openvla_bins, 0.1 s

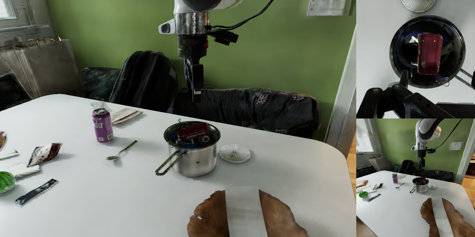R 45 -59 654, 6 91 42, 12 41 -91, 87. Camera 458, -4 -90 -44

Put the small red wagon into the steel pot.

128 128 128 128 128 128 255
